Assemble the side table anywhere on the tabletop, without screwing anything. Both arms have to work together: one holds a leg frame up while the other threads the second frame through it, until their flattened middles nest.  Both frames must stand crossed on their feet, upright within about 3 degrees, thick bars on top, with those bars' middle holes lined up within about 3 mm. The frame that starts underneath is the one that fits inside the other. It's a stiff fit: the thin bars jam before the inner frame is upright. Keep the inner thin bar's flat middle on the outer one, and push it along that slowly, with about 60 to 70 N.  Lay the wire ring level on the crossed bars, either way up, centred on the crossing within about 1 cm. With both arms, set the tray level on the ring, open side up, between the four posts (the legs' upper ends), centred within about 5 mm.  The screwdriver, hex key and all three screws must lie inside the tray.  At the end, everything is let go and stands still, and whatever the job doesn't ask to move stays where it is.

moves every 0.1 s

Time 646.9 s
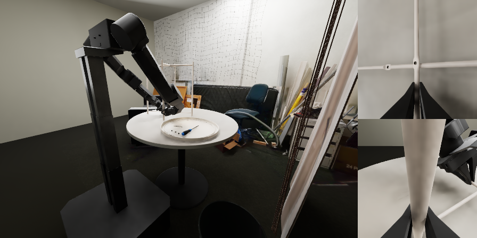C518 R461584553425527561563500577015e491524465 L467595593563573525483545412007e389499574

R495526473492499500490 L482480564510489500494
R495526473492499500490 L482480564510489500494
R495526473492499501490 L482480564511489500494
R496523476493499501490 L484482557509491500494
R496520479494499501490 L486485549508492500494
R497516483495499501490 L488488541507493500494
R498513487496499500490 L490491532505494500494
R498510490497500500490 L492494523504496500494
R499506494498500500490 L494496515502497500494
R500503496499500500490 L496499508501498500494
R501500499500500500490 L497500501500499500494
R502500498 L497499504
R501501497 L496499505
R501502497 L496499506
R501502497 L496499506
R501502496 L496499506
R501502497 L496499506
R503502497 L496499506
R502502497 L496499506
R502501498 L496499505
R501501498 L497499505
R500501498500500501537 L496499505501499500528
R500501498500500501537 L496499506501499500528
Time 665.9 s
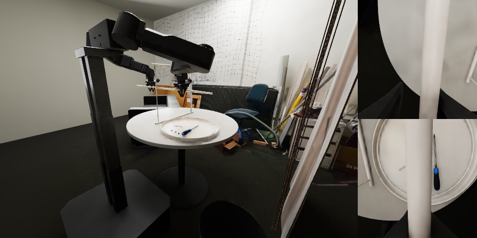C518 R506540497506599509574502432012e531476431 L430542593502600506576503435041e364461588

L462497444501505496500
L472497455500504497486
L480498465499504497486
L492497482500502497491
L495498491
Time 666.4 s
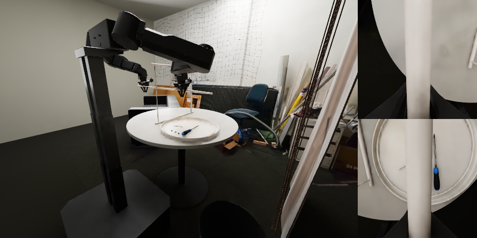C518 R506540497506599509574501432012e531476431 L420542578505600507574501432026e352463586

L498499496
L499499497
L499499497
L499499498
hold
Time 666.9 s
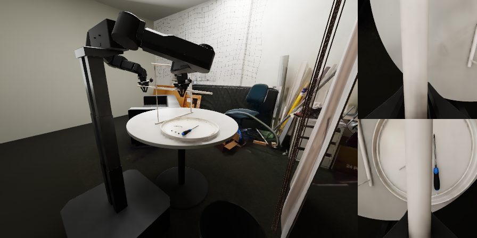C518 R506540497506599509574501432012e531476431 L420541577506600507573500432026e352463586

hold
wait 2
R500503500501500501514 L500500500500500501490
R500508500501500501506 L500499500501500501490
R501511498 L501499499501501501494
R501513496 L502499498
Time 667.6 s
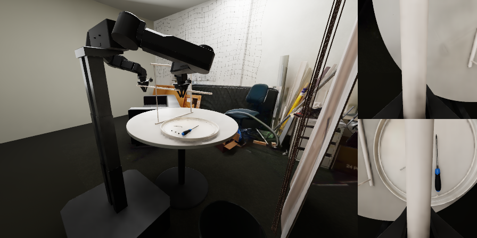C518 R505542498505599510575503434019e531477431 L419541578505600507574501433016e352463586

R502513494499502501500 L501502496
R502512493498502501500 L500505495500501502500
R503512491497502501500 L500509493
R503513489496503501500 L500512492498501503500
R504514487496503501500 L499515490497501503500
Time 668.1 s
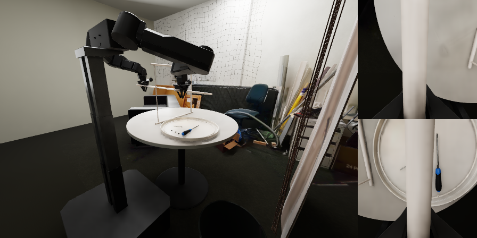C518 R505543498505599510575503434018e531477430 L420540578506599508574502433016e352462586

R504515486496502501500 L499517490497501503500
R504516485495503500500 L498520489497501503500
R503518484494503500500 L497522489497501504500
R502519484494502501500 L495524489497501505500
R501520484494502501500 L494526489496501505500
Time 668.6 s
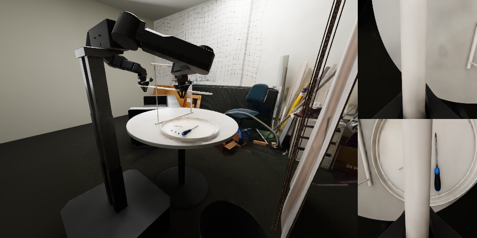C518 R506543497505599509574503433018e531477430 L420541577506599508574501433017e352463586

R501521483494502500500 L493528489496501505500
R501522482494502501500 L492529489496500506500
R499524482493502501500 L490531489496500506500
R500525481493503501500 L489533489495500507500
R499525481493502501500 L489532489495500507500
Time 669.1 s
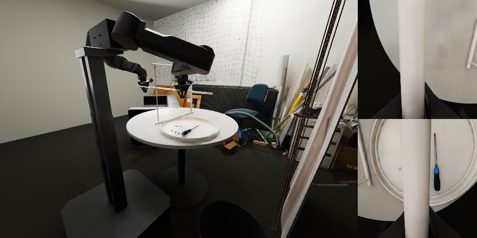C518 R506543497505599509574502433018e531477430 L421542577507599508574500433017e352464586

R499525481493502501500 L489530490496500507500
R499525481493502501500 L489529490496500507500
R499525482493502501500 L489528490496500507500
R499525481493502501500 L489528490497500507500
R499525482493502501500 L489527490497500507500
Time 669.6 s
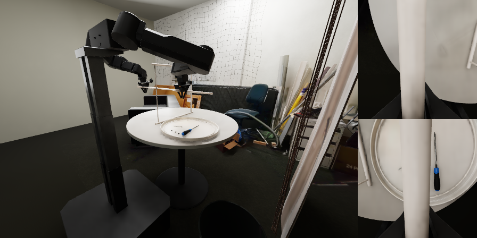C518 R506543497505600509574502433018e531477430 L420543577507599507574500433017e352465586

R499525482493502501500 L489527490497500507500
R499525482493502501500 L489526490496500506500
R499525482493502501500 L489526490496500506500
R499524482493502501500 L489526490496500507500
R499524482493502501500 L489526491496500507500
R499524482493502501500 L489525491497500506500
R499524482493502501500 L489525491497500506500
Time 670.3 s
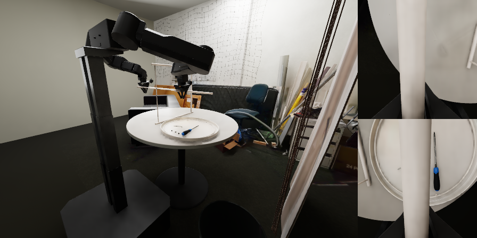C518 R506543496505600508574502433018e531477430 L420543577507600507574500433017e352465586

R499524482493502501500 L489525491497500506500
R498524482493502501500 L489525491497500507500
R498524482493502501500 L488525491496500507500
R498525482493502501500 L488526491496500507500
R498525481493502502500 L488526491497500507500
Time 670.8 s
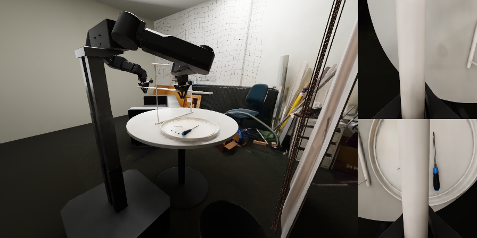C518 R506543496505600508574502432018e531477430 L421544576507600507574500432017e353465586

R498525481493502502500 L487526491497499507500
R498525481493502501500 L487526491497499507500
R498525481493502501500 L487526490496500507500
R498526481493502502500 L487526490496500507500
R497526480492502502500 L486527490496500507500
R497526480492502502500 L486527490496500507500
R497526480493502502500 L485527490496499507500
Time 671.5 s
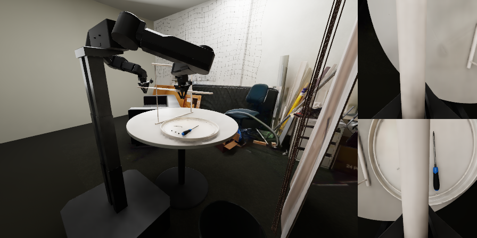C518 R506543496505600508574501432018e531477430 L421544576507600507574500432017e353465586

R497526480493502501500 L485527490496499508500
R497526480492502502500 L485527490496499508500
R497526480493502502500 L485527490496499508500
R497526480493502502500 L485527490496500507500
R497526480493502502500 L485527490496500507500
R497526480493502502500 L485527490496500507500
R497526480493502502500 L485527490496499508500
R497526480493502502500 L485527491497499508500
R497526480493502502500 L485527490496500507500
R497526480493502502500 L485527490496500507500
R497526480493502502500 L485527490496500507500
R497526481493502502500 L485527490496499508500
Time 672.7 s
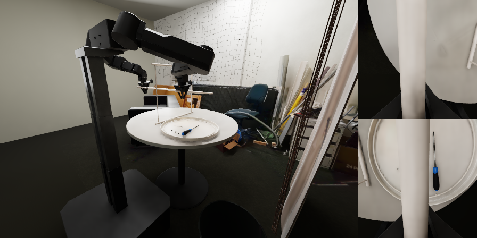C518 R507544496505600508574501432018e531477430 L421544576507600507574500433017e353465586

R497526481493502502500 L485527491497499508500
R497527480492502502500 L485527491497499507500
R497527480493502502500 L485527490496500507500
R497527480493502502500 L485528490496500507500
R497527480493502502500 L485528490496500507500
R497527481492502502500 L485528490496500507500
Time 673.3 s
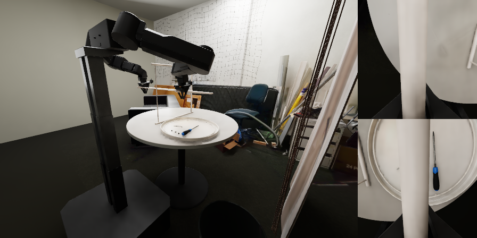C518 R507544496505600508574501432018e531477429 L421544576507600507574500433017e353465586

R497527480492502502500 L485528490496500507500
R497527481493502501500 L484528491496499508500
R498527480493502501500 L484528491497499508500
R497527480493502502500 L484528491497499508500
R497527480493502502500 L485528491496500507500
R497527481493502501500 L485528490496500507500
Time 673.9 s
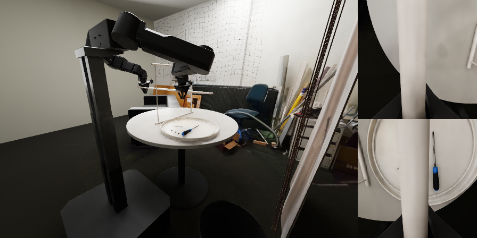C518 R507544496505600507574501432018e531477429 L421544576507600507574500433017e353466586

R496527481493502502500 L484528491496499508500
R497527481493501502500 L484528491497499508500
R497527480493502501500 L484528491497499508500
R497527481493502501500 L485528490496500507500
R497527481493502502500 L485527490496500507500
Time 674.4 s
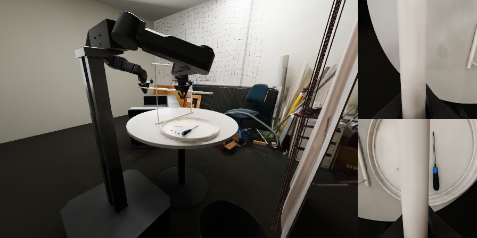C518 R507544496505600508574501432017e531477429 L421544576507600507574500433017e353466586

R497527480492502502500 L484527490496499508500
R497527480492502502500 L484527490496499508500
R497525480492502501500 L485529490496499507500
R498524480492502501500 L484531490496500507500
R497520480492502501500 L484534490496499507500
R497517480492501500500 L483538490495499507500
R497514480491501500500 L483541490495499507500
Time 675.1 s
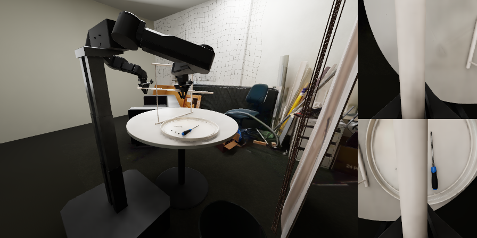C518 R507543495506600506573499432018e531476430 L421546576508599506573498432017e353467586

R496512481491501500500 L481543490495498507500
R496512482492501500500 L480544490495498507500
R495512482492500500500 L480543489494498508500
R495515482492500501500 L480541489494498508500
R495517482492500501500 L480540489495498509500
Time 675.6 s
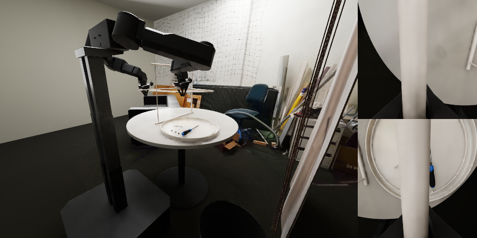C518 R507539496508600504573496432017e532473433 L421550576510599504574495432017e352469585

R496522480493501502500 L480535489496499509500
R496526480493501502500 L480531489496499509500
R496532479494502503500 L480525490497499510500
R496537478494502504500 L480520490498499511500
R496544477494503505500 L481513490498500510500
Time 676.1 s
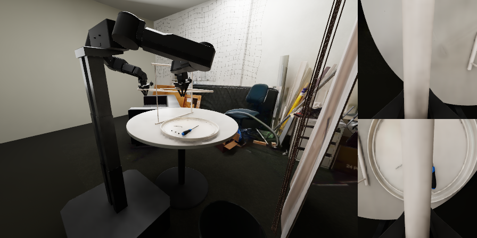C518 R507539496508600506574498433017e531473432 L421550576508600504575497434017e353469586

R496548477494503505500 L481509489498501510500
R496550478494504505500 L482507489499501510500
R496549478493504505500 L482507489499501510500
R496547478493504505500 L483509488498502510500
R497546478493505504500 L483510487498502510500
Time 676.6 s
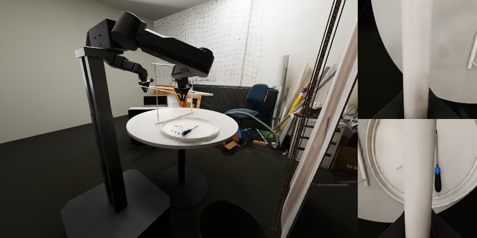C518 R506549496503600509574503433018e530481428 L421541577504600508574503433017e354464587

R497542478493504504500 L482514488498501509500
R497539479493504503500 L482517488497501509500
R498532479493504502500 L480524488496500508500
R498528478492503502500 L481527489496500508500
R498522478491503501500 L480534488495500507500
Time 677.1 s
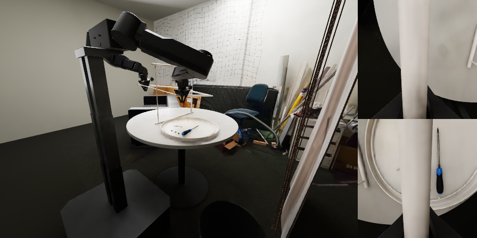C518 R506551495503600509573505432018e529482427 L421539577504600509574504432017e355462587

R499516478490503501500 L480539488495499507500
R498510480490501500500 L478546488494498506500
R497507481491500499500 L477549489493498507500
R496505482492500499500 L477551489493498507500
R495505482492500499500 L477551490493497508500
